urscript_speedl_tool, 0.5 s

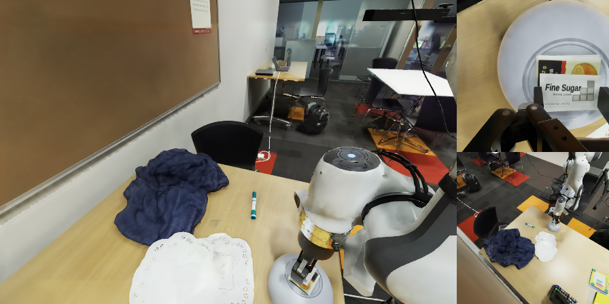R 186 506 235, 1 100 1, -69 1 -72, 55. Camera 604, 0 55 84, 100 1 0

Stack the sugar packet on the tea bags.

speedl(in_tool([-0.003, 0.003, 0.007, 0.00, 0.00, 0.00]), a=5)
rq_move(212)
